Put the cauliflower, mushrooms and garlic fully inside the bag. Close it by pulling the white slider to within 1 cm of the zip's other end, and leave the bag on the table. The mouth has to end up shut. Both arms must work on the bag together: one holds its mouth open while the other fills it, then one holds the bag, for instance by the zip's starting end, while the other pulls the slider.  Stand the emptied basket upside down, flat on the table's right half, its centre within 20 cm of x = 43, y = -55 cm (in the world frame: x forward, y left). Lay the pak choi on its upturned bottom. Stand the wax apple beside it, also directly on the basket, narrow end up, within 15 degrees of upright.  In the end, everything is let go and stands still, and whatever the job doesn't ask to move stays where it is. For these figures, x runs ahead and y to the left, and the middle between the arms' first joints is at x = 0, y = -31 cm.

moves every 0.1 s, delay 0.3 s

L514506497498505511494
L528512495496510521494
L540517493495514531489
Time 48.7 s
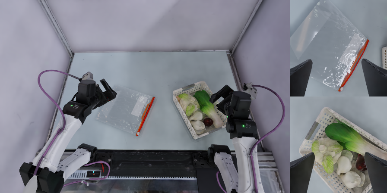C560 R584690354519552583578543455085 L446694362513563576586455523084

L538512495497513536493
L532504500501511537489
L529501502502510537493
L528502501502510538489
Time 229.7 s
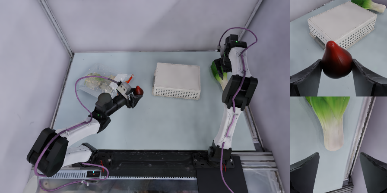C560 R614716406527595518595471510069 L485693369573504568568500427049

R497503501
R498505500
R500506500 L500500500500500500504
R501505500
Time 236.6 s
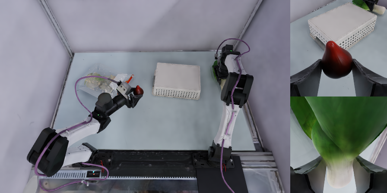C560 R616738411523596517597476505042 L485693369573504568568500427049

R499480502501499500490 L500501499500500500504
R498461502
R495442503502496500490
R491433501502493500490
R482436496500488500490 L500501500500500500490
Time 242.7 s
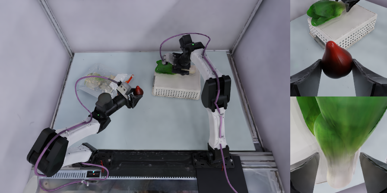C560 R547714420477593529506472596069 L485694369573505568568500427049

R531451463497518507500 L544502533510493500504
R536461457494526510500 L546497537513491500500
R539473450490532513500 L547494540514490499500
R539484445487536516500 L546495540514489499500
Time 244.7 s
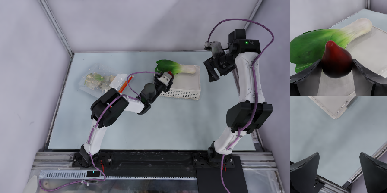C560 R579683382475591532582502558069 L527704401560490579579517442049

hold
R501498500
R501498500 L501501499499500500490
R501498500
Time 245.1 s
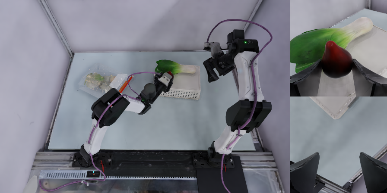C560 R579683383475591532582502558069 L527705402560491579579518442049

L501501499499500500504
hold
hold
hold
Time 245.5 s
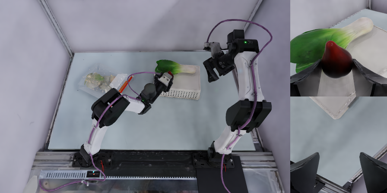C560 R579683383475591532582502558069 L527705402560491580580518442049

hold
hold
hold
hold
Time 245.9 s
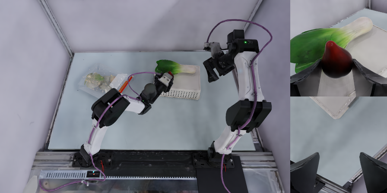C560 R579683382475591532582502558069 L527705401560491580579518442049

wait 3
L499505501
L498510502
L498512502
L497516502
L497515502
L496513502
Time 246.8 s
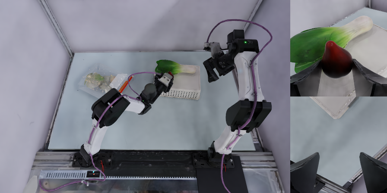C560 R579683382475591532582502558069 L527706401560492580579518442049

L495510503
L495509502
L495510502
L496511502
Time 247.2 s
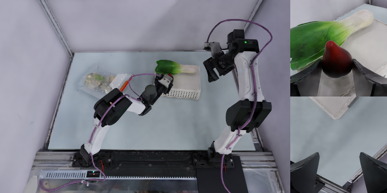C560 R579683383475591532581502558069 L527710402560493580579518442049

L495511502501500499490
L495508502
L495505502501500499504
L495503501
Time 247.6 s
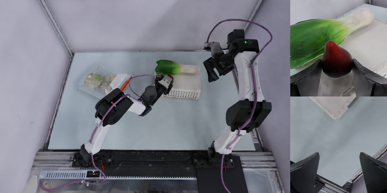C560 R579683383475591532581502558069 L527712402560492580579518442049

L495504501
L495504501
L496505500
L497506500
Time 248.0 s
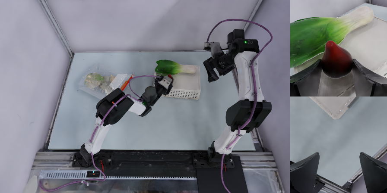C560 R579683383475591532581502558069 L527712402560491580579518442049

L497506499
L498506499
L499506498
L499505498
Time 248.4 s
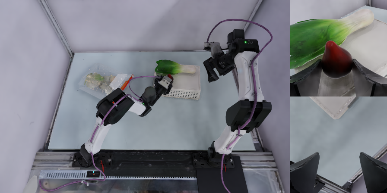C560 R579683383475591532581502558069 L527712402560490579580518442049

L500503499
hold
hold
hold
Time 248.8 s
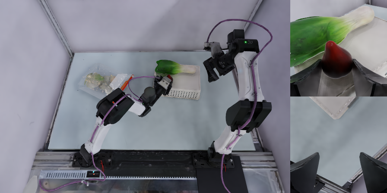C560 R579683383475591532581502558069 L527713402560491579579518442049

L500501500
L500502500
L500503500
L500504500
L500504500
L500505500
L500506500
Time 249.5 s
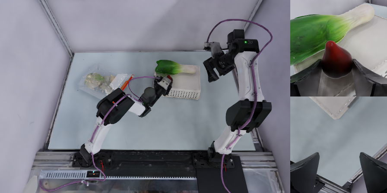C560 R579683383475591532581502558069 L527714402560491579579518442049

L500507500
L500507500
L500507500
L500500500500500500500
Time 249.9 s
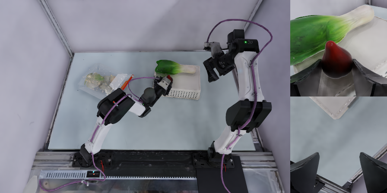C560 R579683383475591532581502558069 L527714402560489579580517442049

hold
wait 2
L500500500500500500514
hold
hold
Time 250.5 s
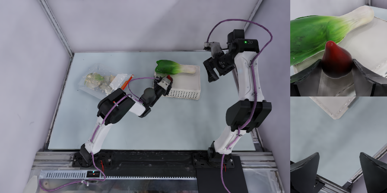C560 R579683383475591532581502558069 L527714402560489579580517442050

L500501500500500500491
L500501500500500500490
L500501500500500500492
hold
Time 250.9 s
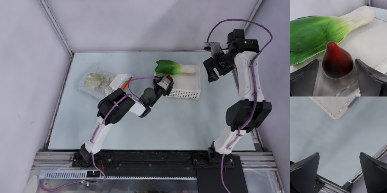C560 R579683383475591532581502558069 L527713402560489579580517442060

hold
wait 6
L499500500500500501514
L499500499500500501514
L496499495500500501516
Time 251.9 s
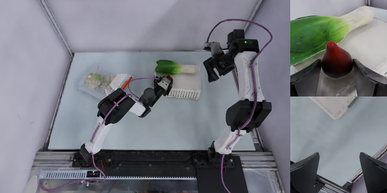C560 R579683383475591532581502558069 L527714401560488579580517442052

L493499490499500501507
L486498482499500501505
L482496476
L476490470496500503500
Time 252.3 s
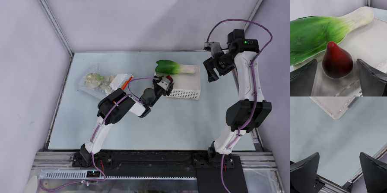C560 R579683383475591532581502558069 L526713401560487579580516442071

L474484467494499502500
L481481473494499502500
L483472473493500500500
L484465472491500498500
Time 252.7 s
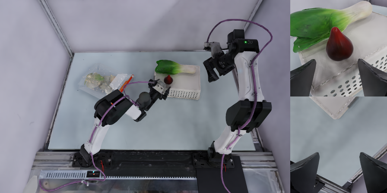C560 R579683383475591532581502558069 L518715393561492579579516441071

L479466467488500498500
L485470474491499498500
L488476477491499499500
L489488479490499501500
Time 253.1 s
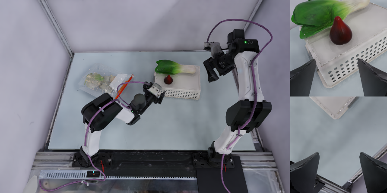C560 R579683383475591532581502558069 L511707384561500580579511440071

L487495478488500502500
L488489480491500501500
L490487483493500500500
L492490485494500500500
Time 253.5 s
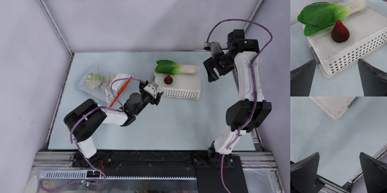C560 R579683383475591532581502558069 L508704379560507579579507439071

L493492486494500500500
L494492487495500500500
L495490487496500499500
L495488487497500499500
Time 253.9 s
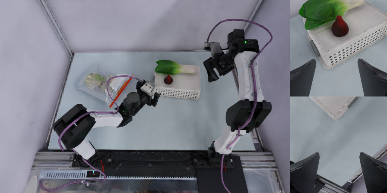C560 R579683383475591532581502558069 L505702376560512579579504439071

L496489488
L497490490
L498491493
L499492494
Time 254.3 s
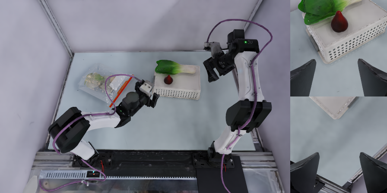C560 R579683383475591532581502558069 L504701374560516578579502439071

L500490495
L500489495
L500489496
L499492498
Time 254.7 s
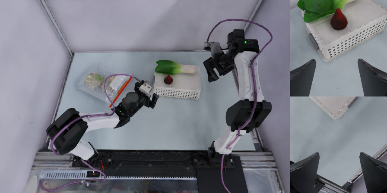C560 R579683383475591532581502558069 L503701373560517578579502439071

L499497500
hold
L500503500
L500502500
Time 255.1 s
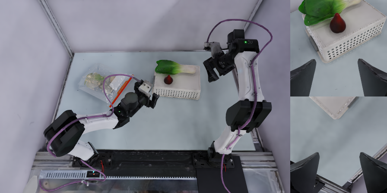C560 R579683383475591532581502558069 L503698372560514579579501439071

hold
hold
hold
hold
